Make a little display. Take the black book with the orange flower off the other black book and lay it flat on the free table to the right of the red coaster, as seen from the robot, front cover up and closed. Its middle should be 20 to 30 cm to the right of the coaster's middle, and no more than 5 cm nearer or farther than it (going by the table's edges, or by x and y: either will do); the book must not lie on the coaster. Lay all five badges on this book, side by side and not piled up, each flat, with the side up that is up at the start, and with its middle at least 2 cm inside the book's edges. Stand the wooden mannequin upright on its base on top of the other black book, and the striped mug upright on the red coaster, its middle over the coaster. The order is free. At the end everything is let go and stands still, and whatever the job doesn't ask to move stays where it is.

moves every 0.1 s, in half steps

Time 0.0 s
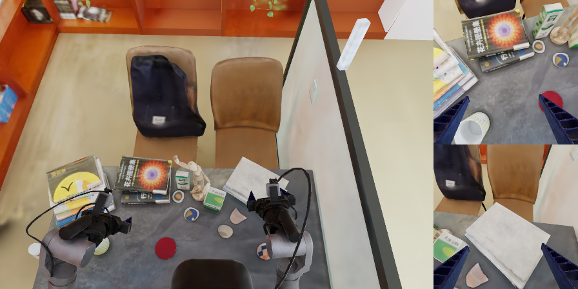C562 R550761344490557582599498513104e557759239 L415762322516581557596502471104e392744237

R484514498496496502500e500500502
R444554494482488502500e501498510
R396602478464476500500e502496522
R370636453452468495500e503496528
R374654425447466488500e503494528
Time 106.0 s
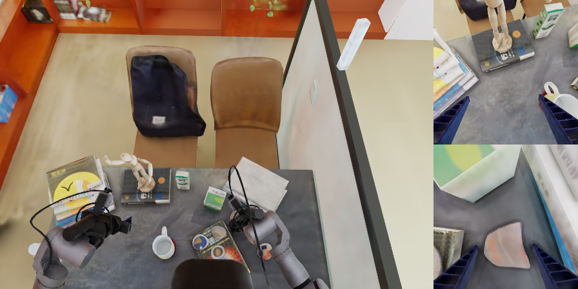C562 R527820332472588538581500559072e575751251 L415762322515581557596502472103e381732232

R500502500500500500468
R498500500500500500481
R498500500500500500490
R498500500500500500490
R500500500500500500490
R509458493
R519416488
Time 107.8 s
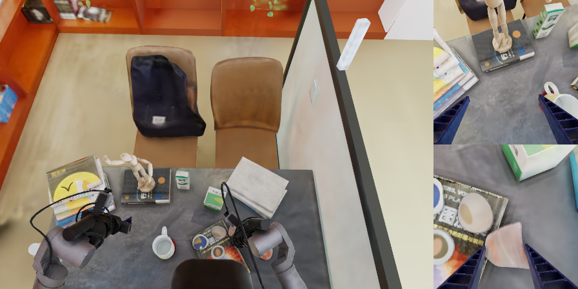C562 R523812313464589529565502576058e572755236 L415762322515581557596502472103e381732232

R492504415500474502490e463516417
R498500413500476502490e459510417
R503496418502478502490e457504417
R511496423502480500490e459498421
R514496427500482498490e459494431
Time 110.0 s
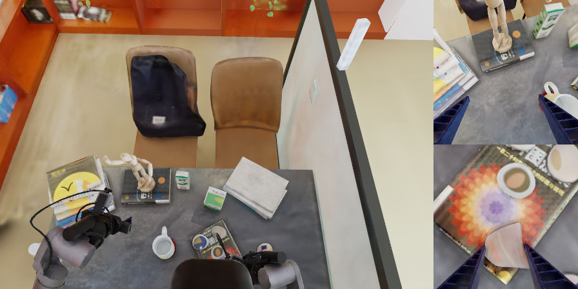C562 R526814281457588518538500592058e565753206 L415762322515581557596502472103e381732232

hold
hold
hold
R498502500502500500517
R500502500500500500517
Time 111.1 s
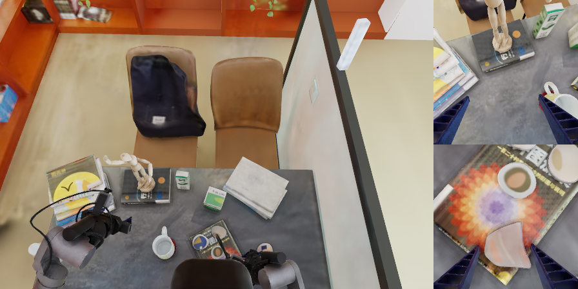C562 R526814281457588518538500592074e567753206 L415762322515581557596502472103e381732232

R500436500
R500452504e530496517
R500484504e527496511
hold
R496498502
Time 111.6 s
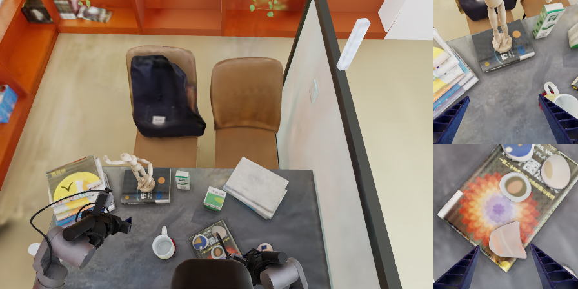C562 R526807281457588518538500592074e571752208 L415762322515581557596502472103e381732232

R498498504
R498498504
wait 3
R515506508496506498500e509500511
R559520527491522491500e533498530
R613528551486540482500e555490548
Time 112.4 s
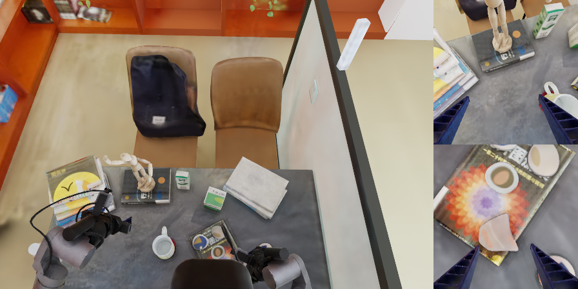C562 R534809285462591518549503587074e575752212 L415762322515581557596502472103e381732232

R641522570488550479500e564486561
R635508574492548481500e558482559
R593500553495534487500e538486540
R540498523499514494500e514494516
R510500503
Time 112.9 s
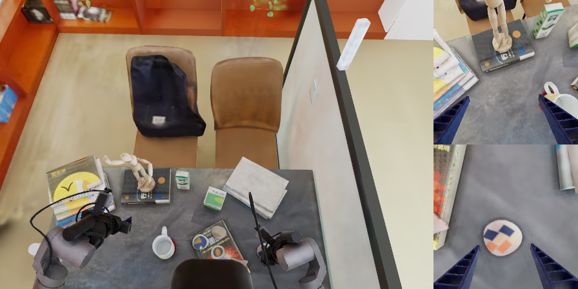C562 R556811297479595522572500569074e585749222 L415762322515581557596502472103e381732232

R504500498
hold
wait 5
R496516500500504500514
R494528501500506500514
R490528499500506502508
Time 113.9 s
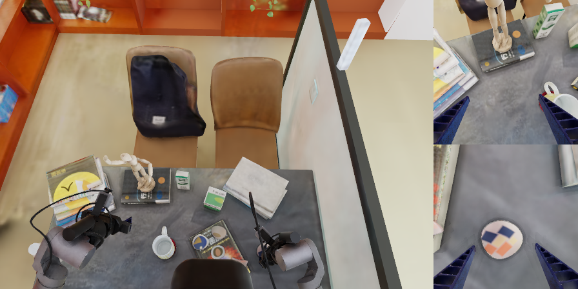C562 R556813297480595522574500568086e584749222 L415762322515581557596502472103e381732232

R492522499500506502500
R494518499500506500500
R494516501
R492514501500504502500
R494512499
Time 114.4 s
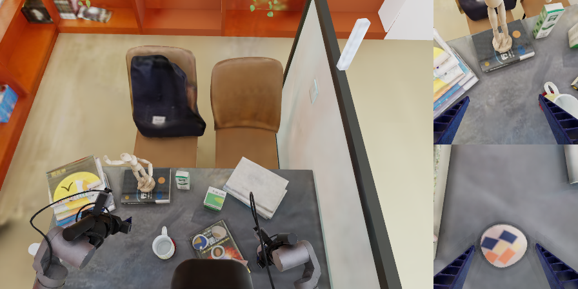C562 R555818297480595523577500564087e581751221 L415762322515581557596502472103e381732232

R496512500500504500500
R494514499
R494508501
R496502502
R498500502
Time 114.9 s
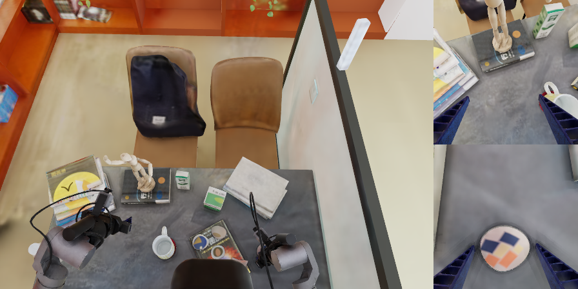C562 R555820297481595523578500563087e580751220 L415762322515581557596502472103e381732232

hold
R498500502502500500468
R498500502502500500468
R498500500500500500481
R498500500500500500487
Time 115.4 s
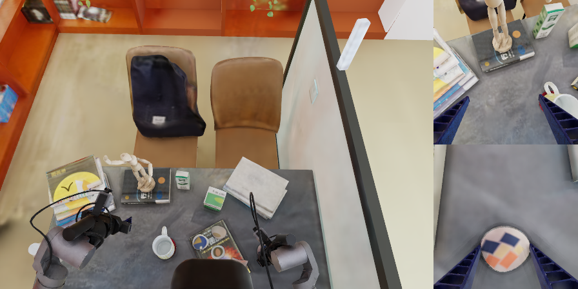C562 R555820297481595524578500563070e580751220 L415762322515581557596502472103e381732232

R498500500500500500487
R498500500500500500487
R500458500
R500416500
R503438508
R501482506
hold
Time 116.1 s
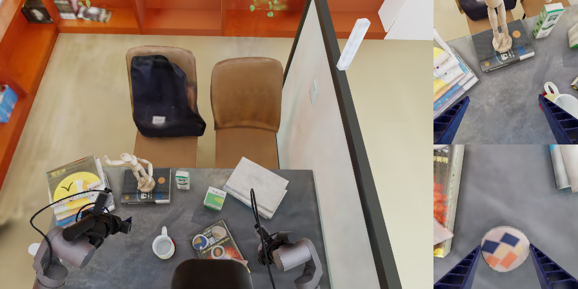C562 R554809297481595524578500563070e582751222 L415762322515581557596502472103e381732232

hold
R490500497500496500490e502500500
R458504493502482502490e500500502
R415506486506466505490e497502506
R380506474507454507490e497504510
R360504456507446511490e497504512
